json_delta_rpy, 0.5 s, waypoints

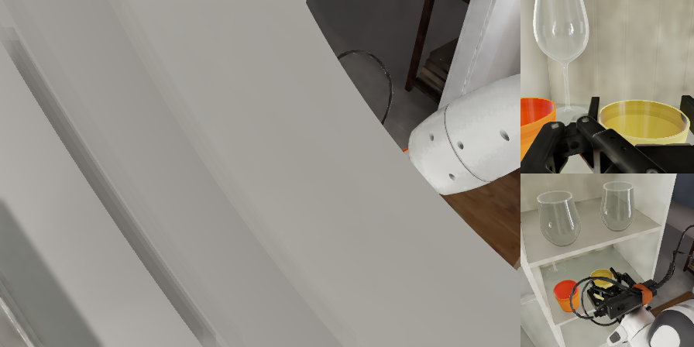R 625 147 88, 98 -17 8, -17 -99 0, 76. Camera 76 670 931, 39 -50 -77, -78 -62 0

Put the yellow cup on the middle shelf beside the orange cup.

{"arm": {"position": {"x": -0.2, "y": 0.2, "z": -4.0}, "rotation": {"roll": 0.1, "pitch": 0.8, "yaw": -0.3}, "grip": 1.00}}
